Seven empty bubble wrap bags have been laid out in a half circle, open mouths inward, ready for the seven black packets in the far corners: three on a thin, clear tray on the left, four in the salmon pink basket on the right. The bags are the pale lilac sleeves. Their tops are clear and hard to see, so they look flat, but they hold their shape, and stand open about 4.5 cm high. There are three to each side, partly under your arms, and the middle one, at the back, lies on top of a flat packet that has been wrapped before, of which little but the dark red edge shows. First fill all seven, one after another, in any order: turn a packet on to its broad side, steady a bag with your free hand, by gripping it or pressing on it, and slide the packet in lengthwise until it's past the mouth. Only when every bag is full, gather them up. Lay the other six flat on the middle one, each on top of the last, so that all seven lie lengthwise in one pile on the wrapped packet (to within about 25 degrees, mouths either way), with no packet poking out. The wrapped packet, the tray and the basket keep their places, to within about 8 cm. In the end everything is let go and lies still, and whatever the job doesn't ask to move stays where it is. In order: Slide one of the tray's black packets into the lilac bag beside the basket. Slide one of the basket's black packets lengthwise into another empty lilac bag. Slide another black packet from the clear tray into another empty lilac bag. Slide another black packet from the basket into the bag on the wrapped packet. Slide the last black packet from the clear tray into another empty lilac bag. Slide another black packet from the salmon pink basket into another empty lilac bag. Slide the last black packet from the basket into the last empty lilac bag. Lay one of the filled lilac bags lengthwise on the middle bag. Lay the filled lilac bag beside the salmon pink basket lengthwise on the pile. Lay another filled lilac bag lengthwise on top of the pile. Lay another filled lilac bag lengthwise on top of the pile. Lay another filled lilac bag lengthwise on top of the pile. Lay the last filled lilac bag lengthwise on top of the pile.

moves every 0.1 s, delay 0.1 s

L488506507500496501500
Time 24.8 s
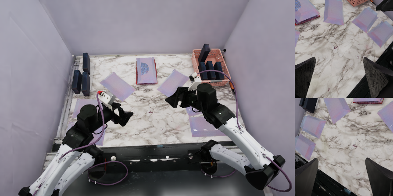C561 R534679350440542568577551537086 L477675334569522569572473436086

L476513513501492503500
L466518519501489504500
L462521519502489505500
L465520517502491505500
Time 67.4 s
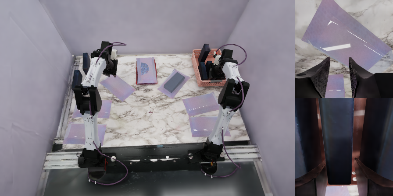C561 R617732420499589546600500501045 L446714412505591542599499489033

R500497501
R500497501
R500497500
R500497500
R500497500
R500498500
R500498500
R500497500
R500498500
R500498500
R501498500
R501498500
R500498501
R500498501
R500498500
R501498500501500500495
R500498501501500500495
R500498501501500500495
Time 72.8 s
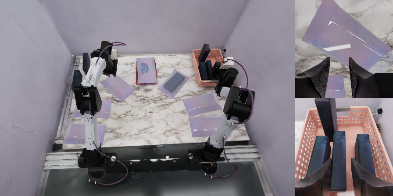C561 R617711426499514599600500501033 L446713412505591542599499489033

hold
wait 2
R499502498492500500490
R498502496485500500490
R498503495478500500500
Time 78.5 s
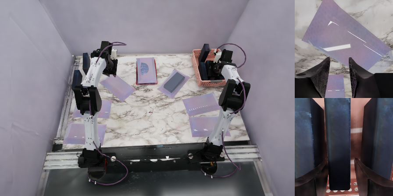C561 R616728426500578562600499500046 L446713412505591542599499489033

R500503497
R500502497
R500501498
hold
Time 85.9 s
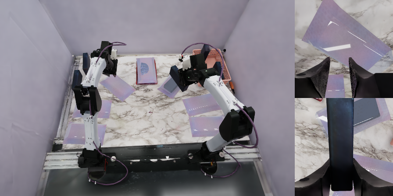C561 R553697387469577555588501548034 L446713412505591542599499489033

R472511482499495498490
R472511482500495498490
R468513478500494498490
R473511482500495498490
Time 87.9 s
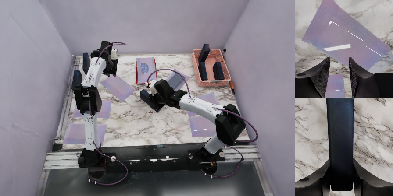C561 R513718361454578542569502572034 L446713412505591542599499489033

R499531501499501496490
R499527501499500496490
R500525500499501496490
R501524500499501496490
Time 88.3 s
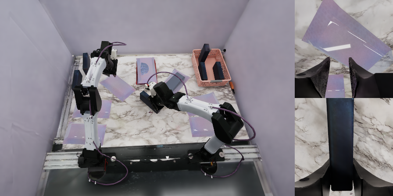C561 R513723362454578542570502572034 L446713412505591542599499489033

R502525499499500496490
R502526499499500496490
R502524498499500495490
R502520499499500495490
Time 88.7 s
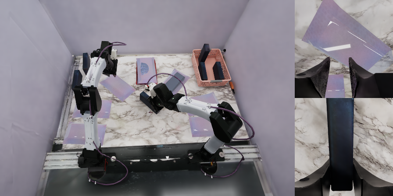C561 R513725362453577543570502572034 L446713412505591542599499489033

R502517499499500495490
R503516499498500495490
R503517498498500495490
R503517497498500495490
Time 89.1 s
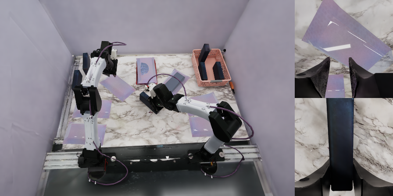C561 R512726362453577543570502572034 L446713412505591542599499489033

R503515497498500495490
R503509498499500497490
R502503499
R502502499
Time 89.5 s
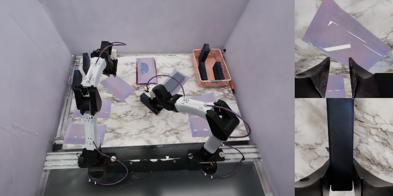C561 R513729362456579542570501571034 L446713412505591542599499489033

R501502499
R501502499
R501502499
R501502499
R501502499
R501502499
R501502499
R501502499
R501502499
R501502499
R501502499
R501502499
R501502499500500499519
R501502499500500499519
R501502499500500499518
hold
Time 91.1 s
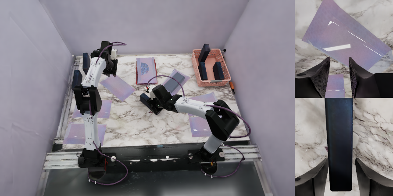C561 R514730362457580542570501571050 L446713412505591542599499489033

R499496501
R498495501
R498495501
R494486506507500507500
R489477510513500513500
R488473512518500518500
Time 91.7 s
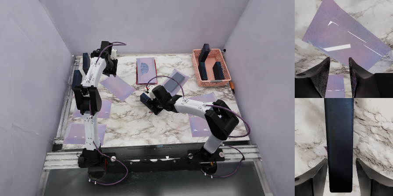C561 R514731362456579543570500571051 L446713412505591542599499489033

R487468513522500522500
R486469514525500524500
R487472514527500526500
R488474512527500526500
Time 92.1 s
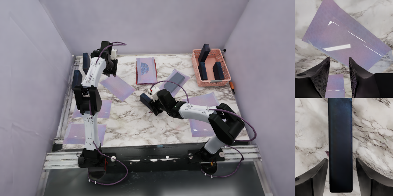C561 R513730362446565553570500571051 L446713412505591542599499489033

R489472512528500527500
R490474511525500525500
R491479509521500521500
R494488506516500516500
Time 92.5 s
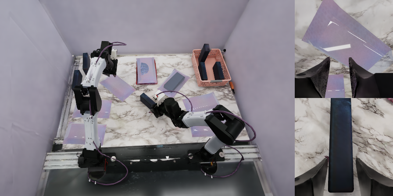C561 R513730363436543564570499571051 L446713412505591542599499489033

R496491504512500513500
R497490503511499511500
R497490503509499510500
R498492502508499509500
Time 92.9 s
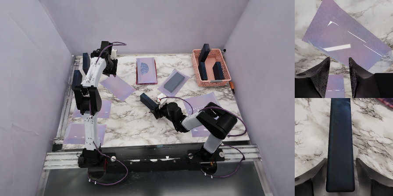C561 R513732363433533567570499571051 L446713412505591542599499489033

R499495501507500508500
R499497499506499507500
R499495499505499506500
R499492501505500505500
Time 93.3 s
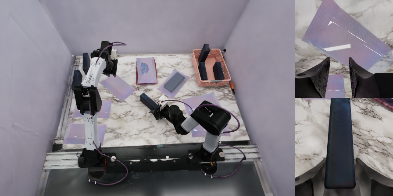C561 R513734362432527568571499571051 L446713412505591542599499489033

R498490502504500505500
R498492502503500504500
R499495501502499503500
R499496500
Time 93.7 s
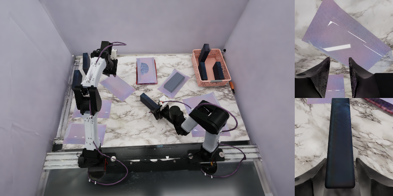C561 R513732362431523569571499571051 L446713412505591542599499489033

R500497500
R499498499
hold
hold
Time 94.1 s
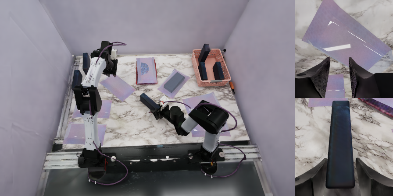C561 R513731363431521569571499571051 L446713412505591542599499489033

hold
hold
hold
hold
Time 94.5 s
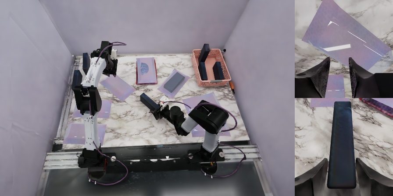C561 R512731362430521568570499572051 L446713412505591542599499489033

hold
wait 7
R501501500499501499460
R501501500499501499460
R501501500499501499460
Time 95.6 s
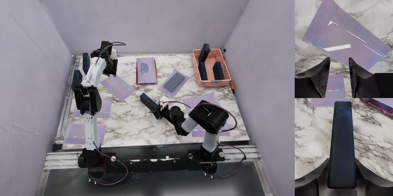C561 R512731362430521568570499572038 L446713412505591542599499489033

R500501500499500499468
R501501500499501499468
R501501500499501499468
R500486500500500498490
R500471500501500497490
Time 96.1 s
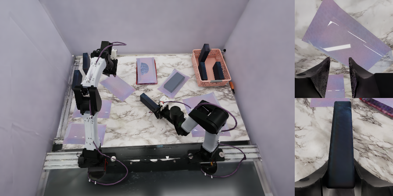C561 R513731362430521568570499572034 L446713412505591542599499489033

R498457500502499497490
R496460502504499499490
R491465505509497494490
R488473506513495488490
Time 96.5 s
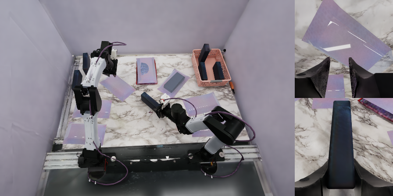C561 R514724361431526568570498572034 L446713412505591542599499489033

R487476505516494483490
R485470505520492483490
R485466508523492483490
R485467509524492483490
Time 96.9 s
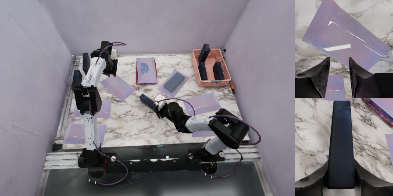C561 R513724359432534565563481575034 L446713412505591542599499489033

R485467509524492483490
R485466509524492483490
R485464510524492484490
R484462510525493484490
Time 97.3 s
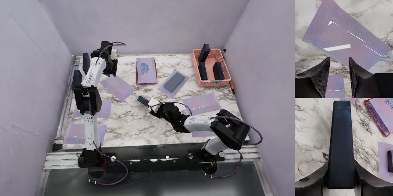C561 R512723359435540564548458577034 L446713412505591542599499489033

R484462510524493484490
R484463509524492484490
R484463510524492484490
R485464510524493484490
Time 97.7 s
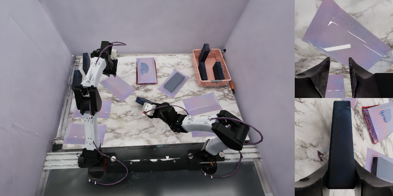C561 R510721359438544564530438572034 L446713412505591542599499489033

R484464509524493484490
R484465509523492484490
R484467509523492483490
R485470509522493483490
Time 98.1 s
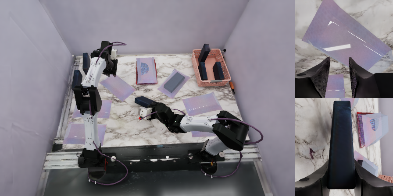C561 R508717359441546566510423563034 L446713412505591542599499489033

R484471508522493482490 L500509499
R483473507522493482490 L500517498
R484474508521493482490 L499525497
R484475508521493482490 L499526498
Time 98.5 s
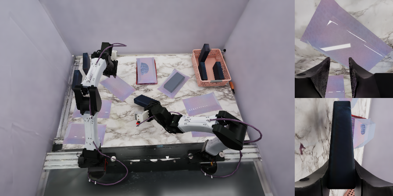C561 R506714359445548568488414550034 L446717411505591540599499489033

R482490510520494484490 L500520503504500499500
R480502512518495487490 L500514507506500499500
R480505512515496492490 L500507508506500499500
R478500515512498499490 L500503508506500500500
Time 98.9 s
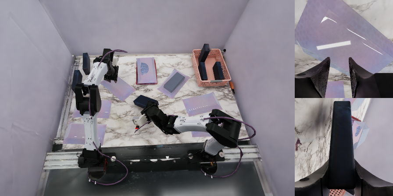C561 R504719359450552570465415539034 L446726409505592538599499489033

R476489516511499506490 L500502507505500500500
R474486517510500509490 L500504504503500500500
R475488516508500508490 L500506502
R477490514507500508490 L500508500
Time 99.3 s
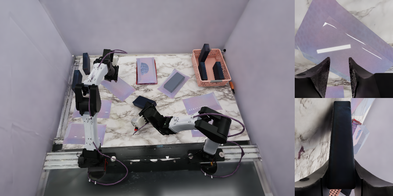C561 R501723362451551571461414534034 L446727411505591542599499489033

R480491512506499507490 L500509499
R482492511505499506490 L500510498
R483494511504499505490 L499511498
R483496511504499505490 L500512497
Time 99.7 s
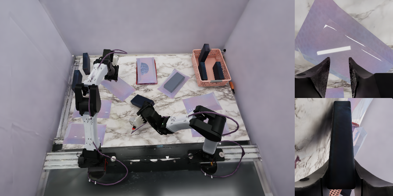C561 R499724363450548573463413532034 L446727412506590544599499489033

R484497511504499505490 L499513496
R487496509503499504490 L499513495
R489495508503499503490 L499513495
R491495506502499503490 L499513495
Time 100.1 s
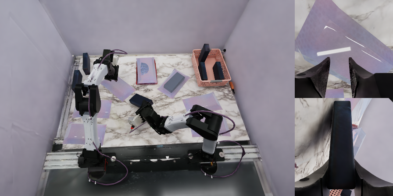C561 R497724365450546573464412531034 L446727413506589545599499489033

R491495506502499503490 L499513495
R491495506502499503490 L499513495
R491495506502499503490 L499513495
R492495505502499503490 L499512495497500500500
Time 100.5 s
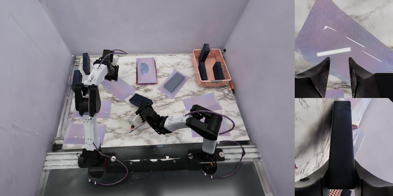C561 R496724365450545573465412530034 L446727413506589545599499489033

R494495504502499502490 L499512495496500500500
R496495502 L499512495496500500500
R497494501 L499513495496500501500
R497495501 L499512495496500501500
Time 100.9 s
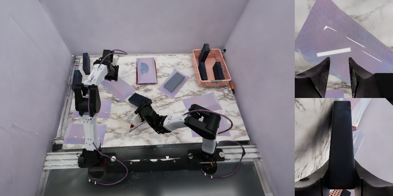C561 R495725366449545573465411529034 L446727413506589545599499489033

R498495501 L499513495496500501500
R498495501 L499512495496500500500
R498495501 L499512495496500500500
R499495501 L499512495496500500500
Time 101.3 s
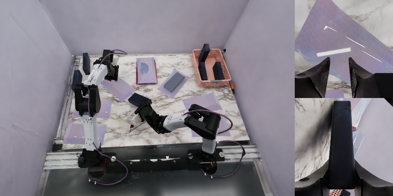C561 R495725366448545573464411529034 L446727413506589545599499489033

R499495501 L499512495496500501500
R499496501 L499512495496500501500
R499496501 L499512495496500501500
R500497501 L499512495496500500500
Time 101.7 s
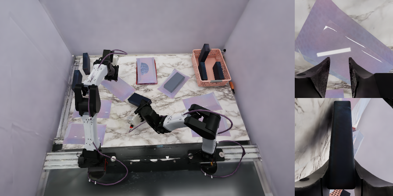C561 R494724366448544573465411529034 L446727413506589545599499489033

R500498500 L499512495496500500500
L499512495496500500500
L499513495496500501500
L499512495496500501500
R498501504501503502490 L499512495496500501500
R494502509501505503490 L499512495496500500500
R489506511501503502490 L499513495496500500500
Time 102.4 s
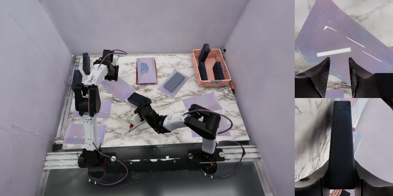C561 R494723366448543574466410528034 L446727413506589545599499489033

R486510511500501500490 L499512495496500500500
R489511509498500498490 L499512495496500501500
R492510508498499497490 L499512495496500501500
R493502510499499498490 L499512495496500501500
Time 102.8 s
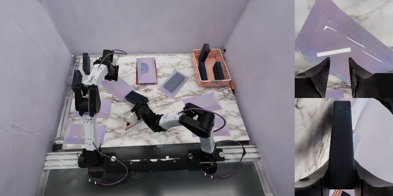C561 R489724370448541575468409527034 L446727413506589545599499489033

R493498511500499499490 L499512495496500500500
R496499509502500502490 L499512495496500500500
R497497508505500506490 L499512495496500500500
R496500507506500506490 L499512495496500500500
